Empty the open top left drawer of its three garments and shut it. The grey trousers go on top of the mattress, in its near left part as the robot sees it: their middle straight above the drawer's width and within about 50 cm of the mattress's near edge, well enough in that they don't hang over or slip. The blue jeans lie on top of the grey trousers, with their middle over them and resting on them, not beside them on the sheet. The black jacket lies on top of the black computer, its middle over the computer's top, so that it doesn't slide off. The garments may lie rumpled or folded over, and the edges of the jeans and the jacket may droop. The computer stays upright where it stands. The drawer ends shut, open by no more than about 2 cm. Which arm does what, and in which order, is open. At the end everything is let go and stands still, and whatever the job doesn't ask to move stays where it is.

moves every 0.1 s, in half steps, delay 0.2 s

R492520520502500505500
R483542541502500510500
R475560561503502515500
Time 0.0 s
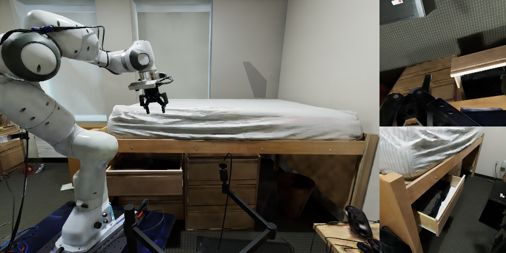C513 R451541489513598511405509530088e388485375

R478552554504502514500
R480554560503504515500
R478554563505504516500
R474560570507504517500
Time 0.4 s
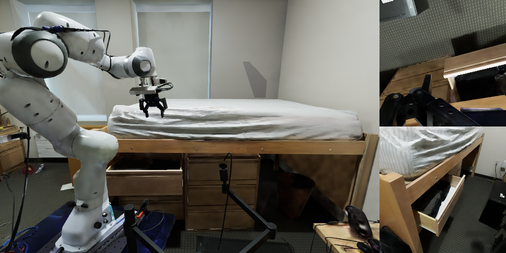C513 R448549496508599512405504530088e391482379

R479548557506504514500
R479552557505504516500
R476552562505504516500
R473560569506504519500
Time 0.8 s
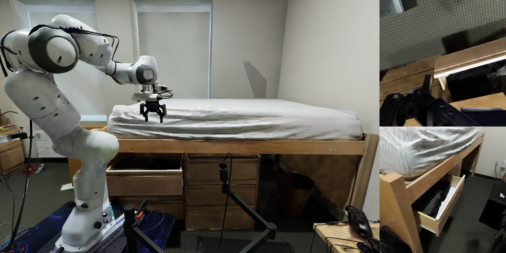C513 R445557504501599514405497530088e394479385

R479548557504504514500
R479552557504504514500
R479554561505504516500
R474558570506504519500
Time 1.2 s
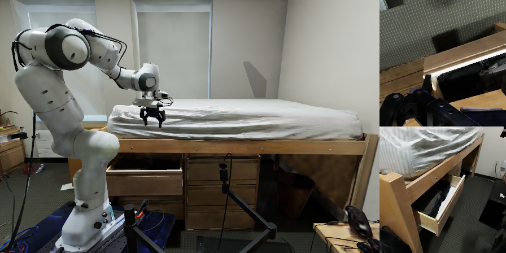C513 R441565512495599515405490531088e398477393

R482546556506502514500
R484550560504500514500
R484550564506500514500
R480556573507500517500
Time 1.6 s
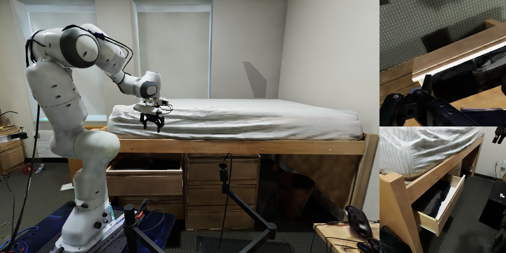C513 R437574519488598517407483533088e401475401

R488542561504498514500
R488546566504498514500
R487550572504500514500
R483556579506500514500
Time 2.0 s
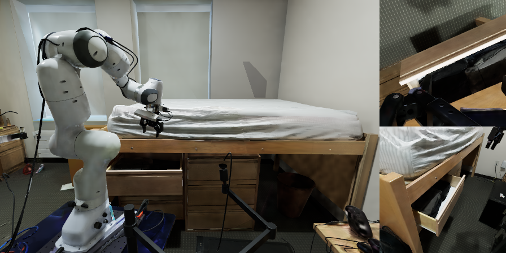C513 R434582527481596519409475532088e404475411

R491546565505500512500
R490550567505498512500
R489552571505498512500
R485556580506500514500
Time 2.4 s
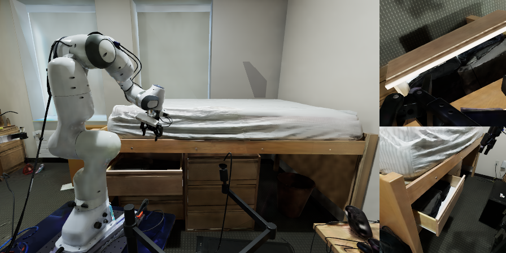C513 R430590534474594520411469533088e405475422

R490546567505500512500
R490550570505500512500
R489554573505500512500
R484558582507500513500
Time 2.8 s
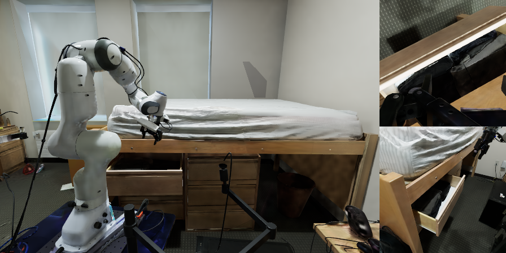C513 R427597542468592521413462532088e406477433

R489548569506500510500
R487552572506498510500
R485556576507500513500
R481560583508500515500
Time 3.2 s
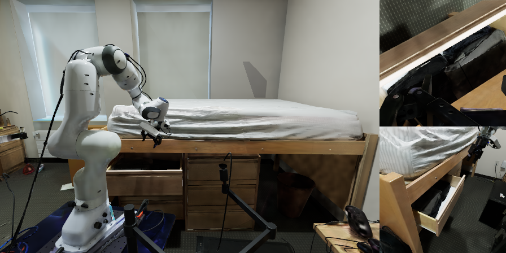C513 R424605550462590523416456532088e406481444

R487548568507500513500
R488554566506498514500
R487558568507498517500
R481562574508500520500
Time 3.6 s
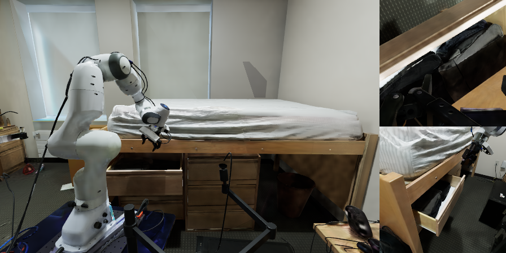C513 R421613558457587525419451532088e406486455

R486550561507500517500
R486556561505498512500
R484562560504498509500
R480568564504498509500
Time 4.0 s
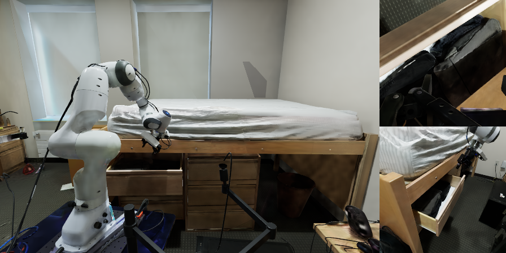C513 R418623565452584527422446532088e408493464

R484556555505498507500
R488564553504500505500
R491570552505500503500
R492580554505500503500
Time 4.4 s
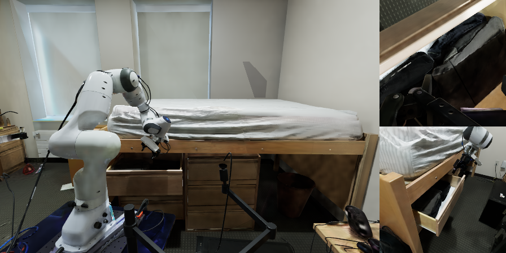C513 R414632570450583526423444531088e409500472

R495564547506500501500
R497570544506502501500
R498568542506502501500
R499566540506502501500
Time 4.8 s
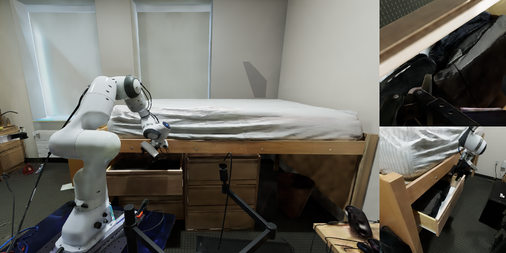C513 R412642574449583525423444531088e409508478

R501558537506502501500
R503550533506502501500
R506540528506502501500
R507532526506502501500
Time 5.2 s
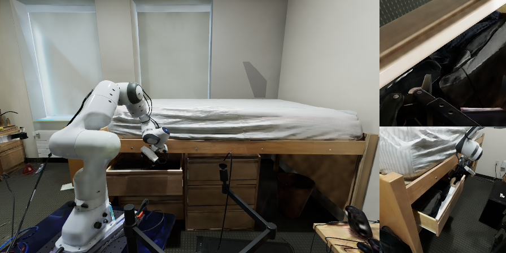C513 R411652576449583525423444531088e410514482

R507526522506502501500
R507522522506502501500
R505520521506502501500
R505518521506502501500
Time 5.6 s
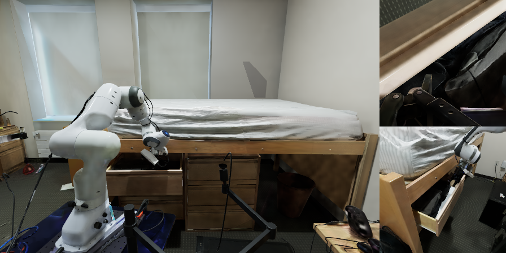C513 R411656577449583525423444531088e411518484

R506520519506502501500
R506516519506502501500
R507514517506502501500
R505514516506502501500
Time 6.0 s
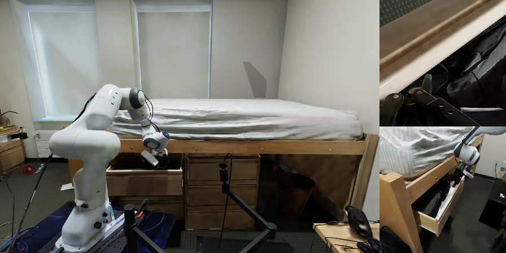C513 R411658577449582525424443531088e411519485

R506514514506502501500
R506514514
R506514514
R506516514
R506516514
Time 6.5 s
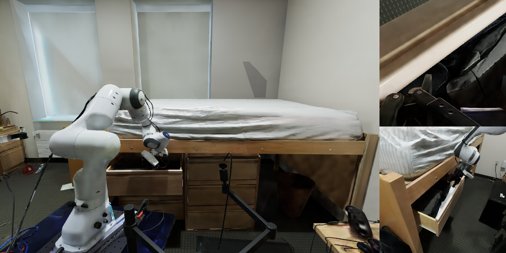C513 R411658578449582526424443531088e411519485

R506516514
R505516496
R506516476
R507516461
R507516447
R507518440
R507518445
R507520447
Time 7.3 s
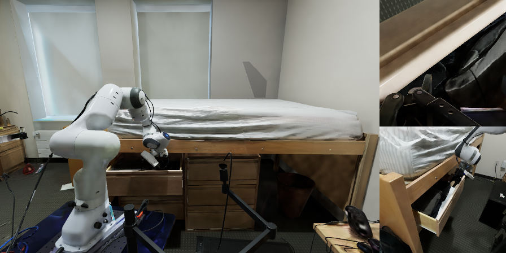C513 R411657576448581528424442530088e412518484

R507518452
R507518456
R506518458
R506518458
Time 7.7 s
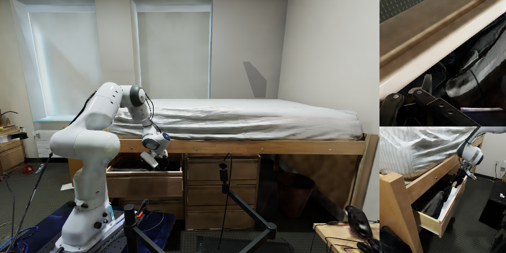C513 R411657571448581528425442530088e413516483

R506518458
R507518465
R507518470
R506518476
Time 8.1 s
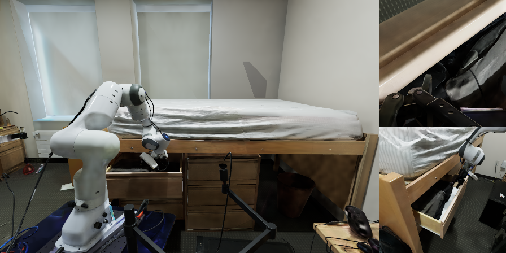C513 R412657568448581528425442530088e413514482

R506518480
R507518483
R507518483
R507518483
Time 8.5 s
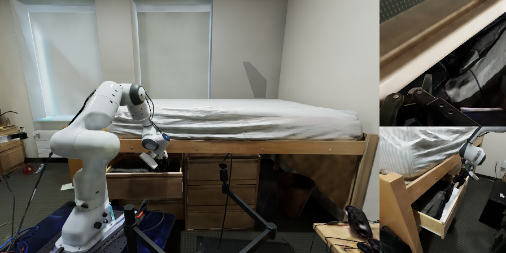C513 R412657567448581527425442530088e412514482

R507518483
R494512503496514495500
R480504526489530494500
R463500539485542494500
R448494552482548495500
R440494550484552496490
R440498545487554495490
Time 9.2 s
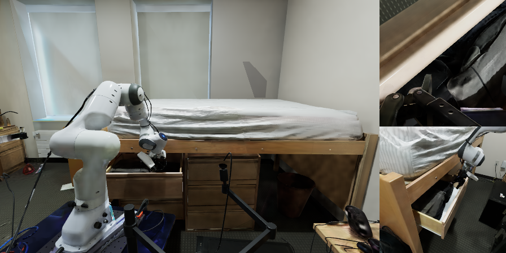C513 R408658571455584529429446545088e409514482

R441506534488556496483
R443512526489558499491
R443518522489558499484
R443520522489558499491
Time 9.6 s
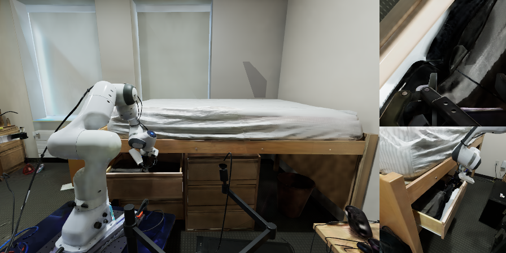C513 R398658576465587534441451565068e399515483

R442520524490556497483
R440520527490556497490
R440530532490556497487
R443540535490556497495
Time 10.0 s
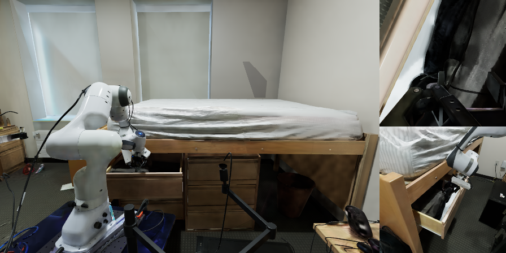C513 R388660577475590536460456581049e390517484

R455560542493548496500
R467572546494538494500
R484566543497528494500
R501564537500518496500
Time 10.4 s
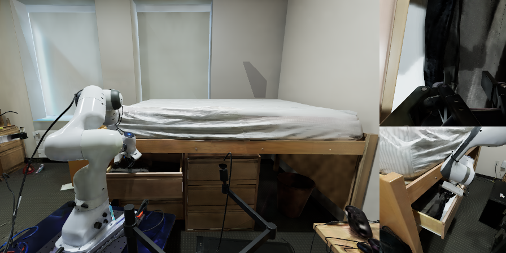C513 R378666580484592536481462590043e379524485

R509556530502510496500
R512548524503506499500
R511536522
R510538515
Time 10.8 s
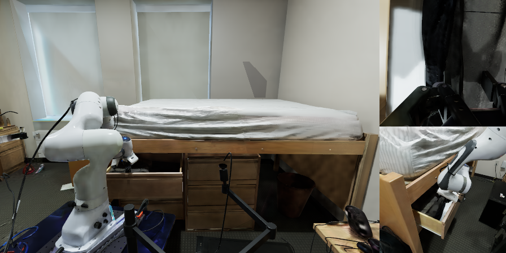C513 R377674582488593536485463592043e374532487

R509538509
R509542505
R509544500
R509550496
